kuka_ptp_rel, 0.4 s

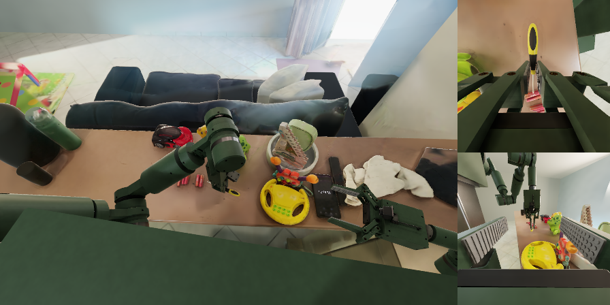R joints 84 -52 68 87 -44 64 -114, 333 -230 177, 19 98 0, 98 -19 0, 85. L joints -111 -117 151 -92 -7 125 39, 384 74 56, 0 0 -100, -95 30 0, 11. Torso joints 344. Base. Head 8 57. Camera 118 12 698, 54 8 -84, 15 -99 0

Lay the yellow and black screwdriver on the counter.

L: PTP_REL {A1 -0.59, A2 -0.16, A3 0.13, A4 0.16, A5 -0.79, A6 0.12, A7 -0.56}
L: GRIP(0.0)
